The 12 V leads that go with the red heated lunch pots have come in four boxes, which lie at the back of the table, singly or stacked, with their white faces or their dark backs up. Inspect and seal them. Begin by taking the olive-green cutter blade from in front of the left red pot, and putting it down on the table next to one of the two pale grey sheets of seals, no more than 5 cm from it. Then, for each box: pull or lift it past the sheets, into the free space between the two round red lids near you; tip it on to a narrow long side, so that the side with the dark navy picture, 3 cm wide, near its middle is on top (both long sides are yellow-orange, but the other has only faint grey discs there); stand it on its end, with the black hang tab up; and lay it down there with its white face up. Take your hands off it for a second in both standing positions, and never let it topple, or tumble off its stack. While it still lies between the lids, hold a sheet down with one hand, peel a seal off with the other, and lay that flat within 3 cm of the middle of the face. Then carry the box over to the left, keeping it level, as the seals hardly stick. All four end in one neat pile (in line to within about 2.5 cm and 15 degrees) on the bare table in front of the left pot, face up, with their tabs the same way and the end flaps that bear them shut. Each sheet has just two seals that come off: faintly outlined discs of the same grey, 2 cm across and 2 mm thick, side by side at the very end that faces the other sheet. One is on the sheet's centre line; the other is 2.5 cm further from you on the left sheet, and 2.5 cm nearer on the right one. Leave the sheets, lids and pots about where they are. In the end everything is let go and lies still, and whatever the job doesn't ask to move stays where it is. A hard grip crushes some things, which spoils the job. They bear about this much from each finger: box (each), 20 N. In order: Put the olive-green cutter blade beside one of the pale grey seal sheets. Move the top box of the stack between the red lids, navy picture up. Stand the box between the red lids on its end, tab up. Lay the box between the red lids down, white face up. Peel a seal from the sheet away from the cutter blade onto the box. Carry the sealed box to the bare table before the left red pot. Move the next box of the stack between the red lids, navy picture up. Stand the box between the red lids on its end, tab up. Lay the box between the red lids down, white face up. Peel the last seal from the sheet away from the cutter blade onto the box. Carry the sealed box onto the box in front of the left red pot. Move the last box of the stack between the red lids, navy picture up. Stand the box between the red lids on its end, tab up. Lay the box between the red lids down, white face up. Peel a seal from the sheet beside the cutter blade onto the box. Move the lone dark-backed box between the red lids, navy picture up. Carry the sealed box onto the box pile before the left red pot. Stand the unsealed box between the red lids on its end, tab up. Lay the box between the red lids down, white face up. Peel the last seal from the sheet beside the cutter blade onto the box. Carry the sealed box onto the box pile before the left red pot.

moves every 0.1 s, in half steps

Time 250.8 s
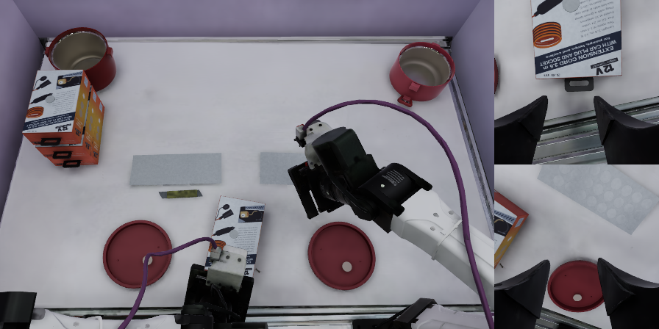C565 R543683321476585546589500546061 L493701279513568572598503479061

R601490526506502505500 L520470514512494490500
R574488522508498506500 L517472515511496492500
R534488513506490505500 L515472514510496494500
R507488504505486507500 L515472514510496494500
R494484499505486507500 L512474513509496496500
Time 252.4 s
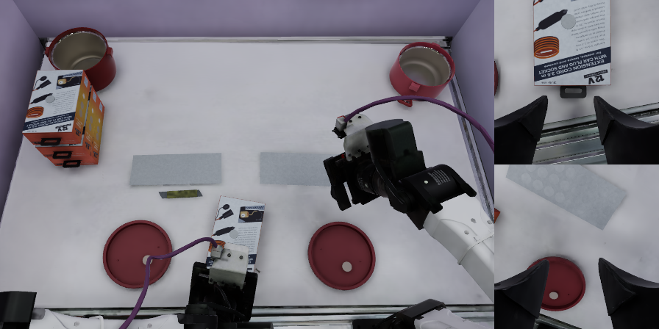C565 R555682324473583549589502546062 L495697281514563576598500482061

L499528497
L498538499502500496500
L493546505
L491550509
L493538510
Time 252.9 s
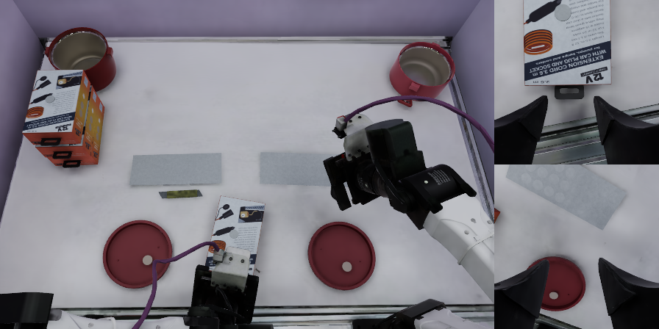C565 R555682324473583549589502546062 L496702280515563576598499481061

L495532511
L493530510
L487534512
L484534514
L483532516
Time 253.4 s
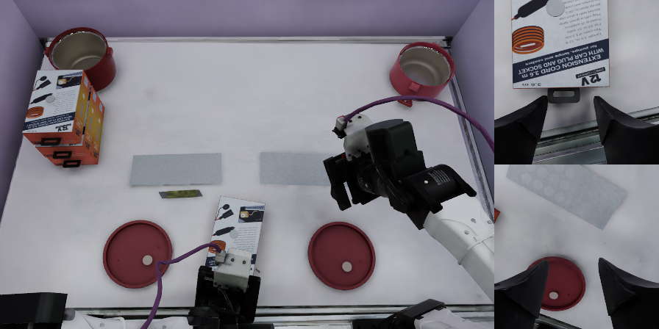C565 R555682324473583549589502546062 L498705281516563576598497481061

L486532515
L485528512
L484524510
L482520509
L480518508501500503494
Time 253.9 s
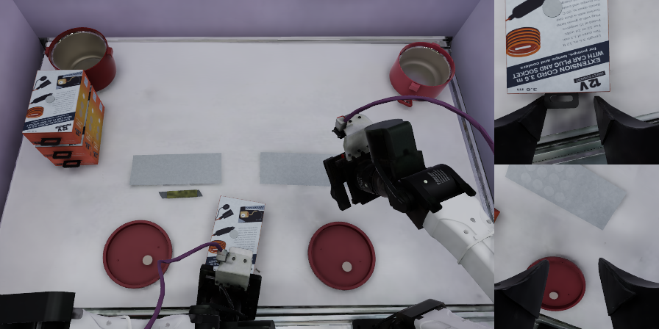C565 R555682324473583549589502546062 L498707282517562576598497481061

L479518507500500504494
L482514504500500504493
L494504504
L502500501499500497493
L500500500498500499495
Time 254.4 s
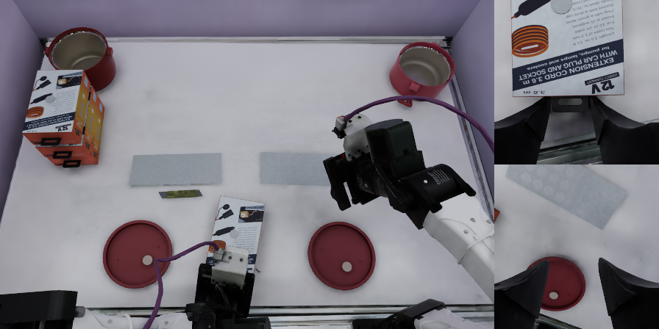C565 R555682324473583549589502546062 L496709283515562577598499481051

L498500499498500499488
L499498497498500499488
L501498498498500499488
L501498498498500499492
L501498498498500499493
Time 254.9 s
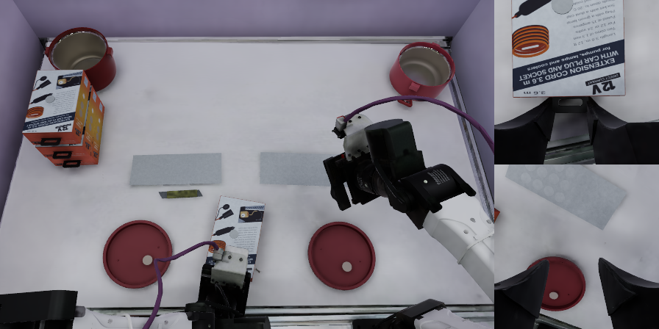C565 R555682324473583549589502546062 L496709283515562577598499481039

L501498498498500499494
L501490498498500499494
L501482498498500499504
L498456499
L500436500
L493412510
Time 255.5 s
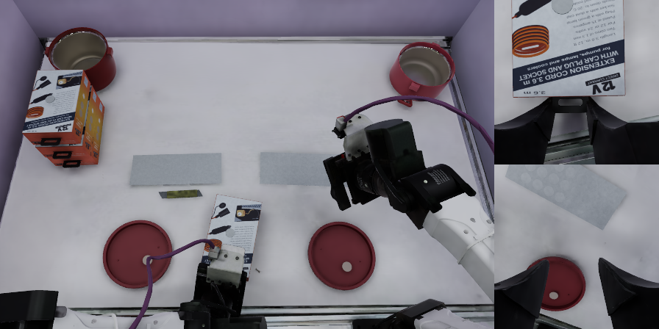C565 R555682324473583549589502546062 L494705283515563576598499481039

L491396518
L464388536502498501500
L442384544502498505500
L421378559501498507500
L409372564501500507500
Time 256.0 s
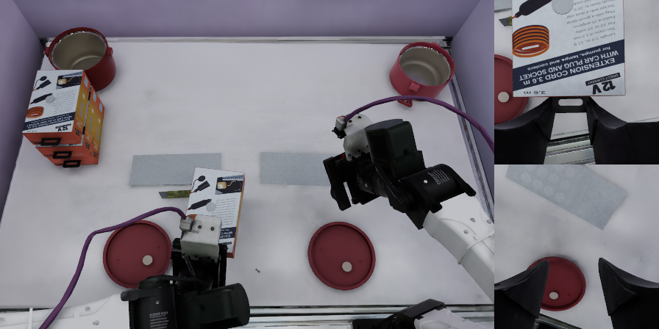C565 R555682324473583549589502545062 L484684292513561578599495487039

L405372568502502510500
L406378567501504512500
L410392567498508513500
L413400566498510513500
L417410566498514508500
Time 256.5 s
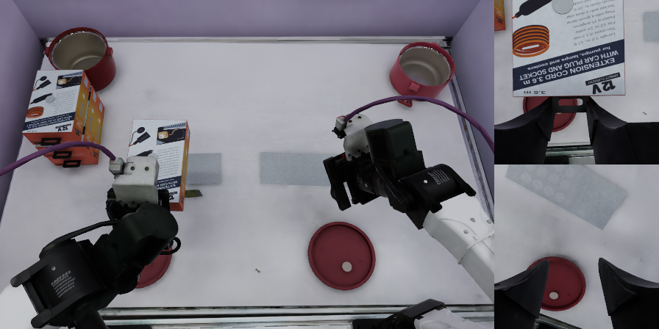C565 R555682324473583549589502545062 L460664307503561579600499498039

L425412568500516504500
L433418571502518501500
L439422577504522500500
L442430583505522498500
L444436588508524497500
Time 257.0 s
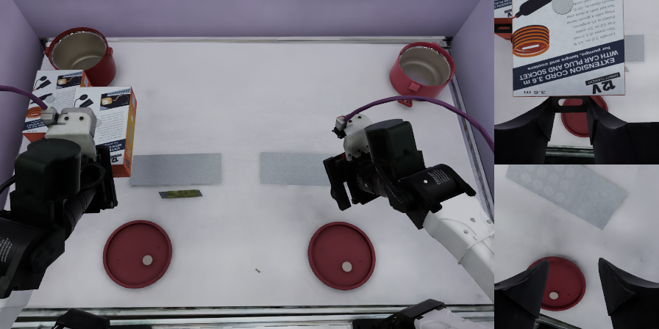C565 R555682324473583549589502545062 L438654318496565576600502504039

L445440595513522497500
L443442604518522496500
L439446608521520497500
L433450614523518498500
L428458616525516499500
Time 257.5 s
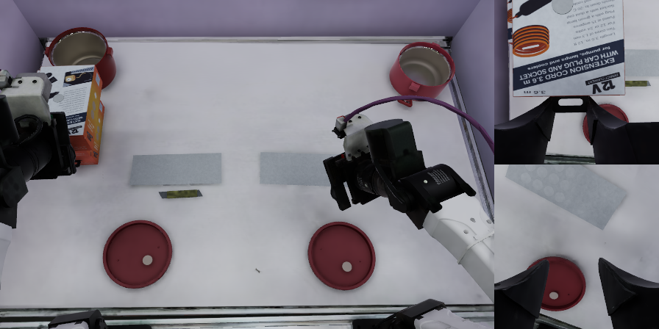C565 R555682324473583549589502545062 L420654331495568573600501506039

L424462619527516500500
L430470612527514500500
L437472607528514503500
L455474594528514503500
L465474583528514503500
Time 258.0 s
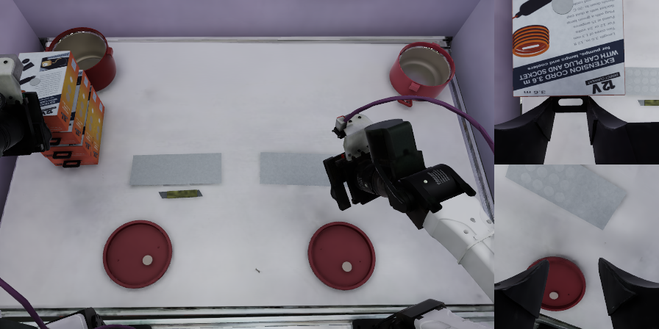C565 R555682324473583549589502545062 L405659343496568573600499506039

L481484569528514503500
L493496559525512504500
L502514550523512503500
L507536539518510500500
L508534533516510499500
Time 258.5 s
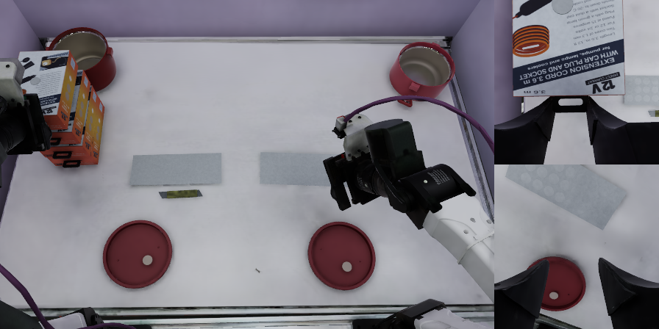C565 R555682324473583549589502545062 L403666346496565576600500505039

L507520535518510500500
L506504537520510501500
L506500537520510501500
L507504530517510502500
L510510525513510500500
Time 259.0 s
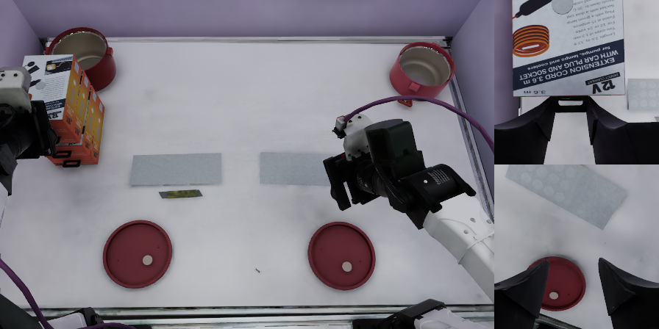C565 R555682324473583549589502545062 L402671348496562578600501505039

L510508521512510499500
L509506518510508498500
L511504514508508497500
L511504514505508498500
L510502512505508498514
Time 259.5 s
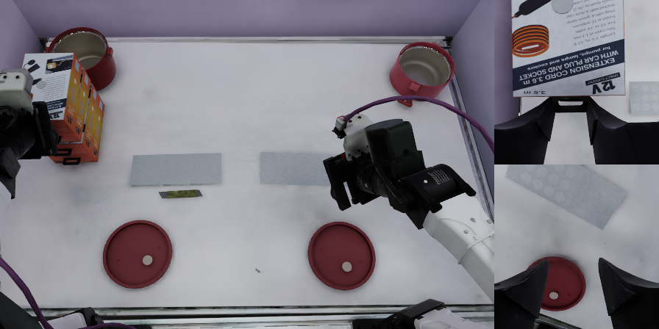C565 R555682324473583549589502545062 L402671349496560580600501504039

L510502512505508498500
L510500512505508498518
L509496513505508498507
L508494515505506498505
L506494514505506498500
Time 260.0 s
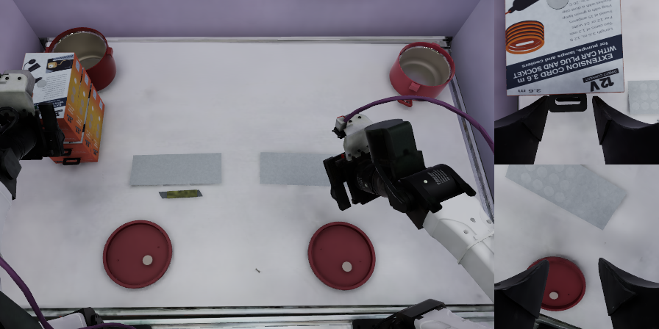C565 R555682324473583549589502545062 L403672349498560580600501502057

L504490504505504498510
L504488493503502499510
L503476468500500500517
L500462446500500500511
L501446422500498500512
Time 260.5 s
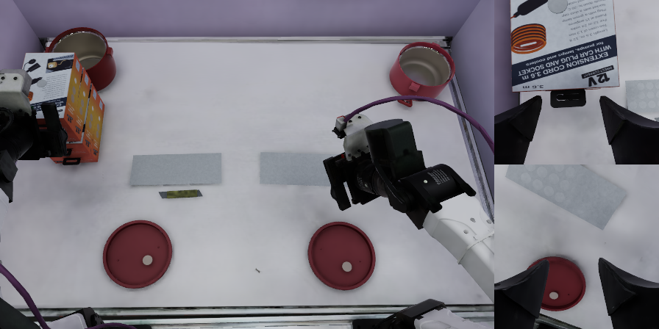C565 R555682324473583549589502545062 L403668347499557582600501501077

L505440411498500499506
L510456418
L513474430491502495500
L512492454489502495500
L510496471491502495500
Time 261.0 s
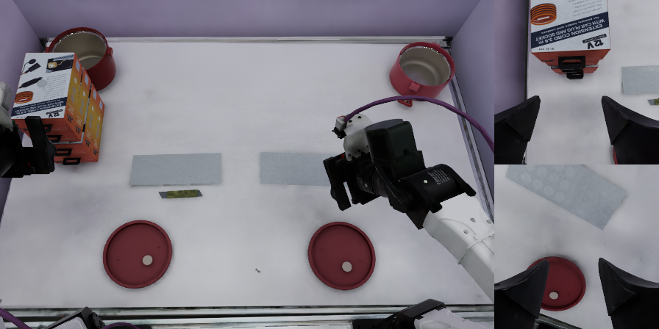C565 R555682324473583549589502545062 L403661336499557582600501501081

L508492484
L505488489
L503484490
L502484492
L501482494
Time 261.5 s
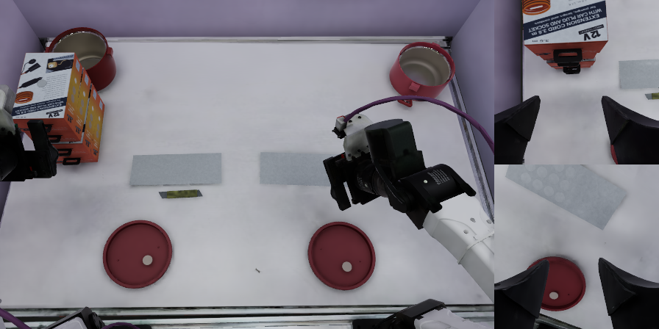C565 R555682324473583549589502545062 L404662334500560580600499500081

L499480497
L498482499
L500490500
hold
hold
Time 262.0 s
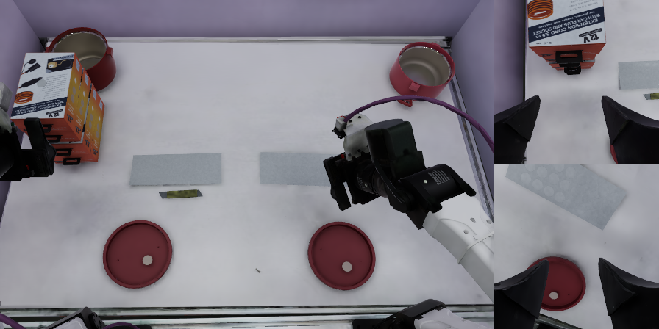C565 R555682324473583549589502545062 L404660334500558581600500500081

hold
hold
hold
hold
hold
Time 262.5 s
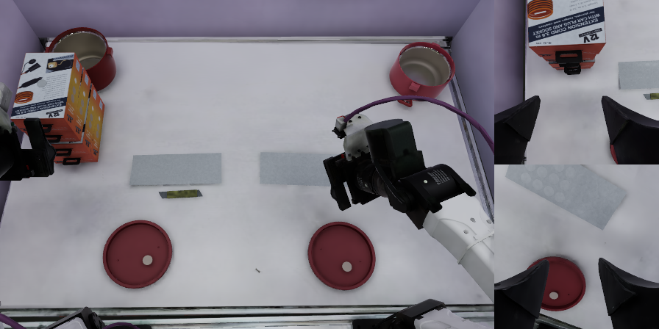C565 R555682324473583549589502545062 L404660334500558581600500500081

hold
hold
hold
hold
hold
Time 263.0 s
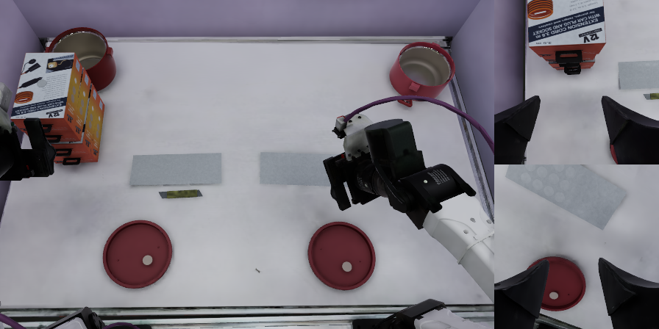C565 R555682324473583549589502545062 L404660334500558581600500500081

hold
hold
hold
hold
hold
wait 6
done
